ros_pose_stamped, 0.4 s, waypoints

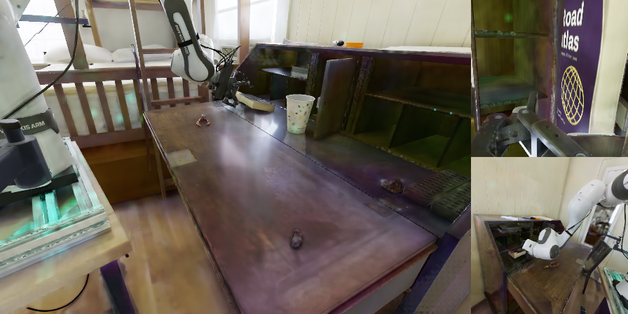R 747 70 51, 84 -32 -44, -43 9 -90, 76. Camera 50 -672 282, 57 68 -47, 77 -64 1
pose: {position: {x: 0.7474, y: 0.0695, z: 0.0513}, orientation: {x: -0.506, y: 0.679, z: -0.447, w: 0.286}}
gripper: {position: 0.0758}

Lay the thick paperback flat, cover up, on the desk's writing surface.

pose: {position: {x: 0.6952, y: 0.0833, z: 0.0638}, orientation: {x: -0.505, y: 0.679, z: -0.448, w: 0.286}}
gripper: {position: 0.0761}
